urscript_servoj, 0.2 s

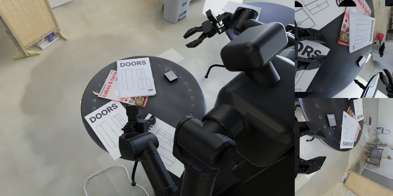R joints -5 -62 7 -92 -30 15 51, 534 -353 137, 52 60 -61, 81 -56 14, 63. L joints 18 22 1 -129 -6 55 -58, 343 130 25, 34 -64 -68, -74 -63 22, 45. Camera -59 484 981, 43 -38 -82, -66 -75 0
servoj([-0.0953, -1.0845, 0.1224, -1.6015, -0.5213, 0.2597, 0.8941]) # right
rq_move(105) # right
servoj([0.3138, 0.3818, 0.0138, -2.2563, -0.1119, 0.9537, -1.0052]) # left
rq_move(148) # left

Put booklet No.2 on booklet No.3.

rq_move(106) # right
servoj([0.3469, 0.4121, 0.0571, -2.3311, -0.1237, 0.9369, -1.0071]) # left
rq_move(147) # left
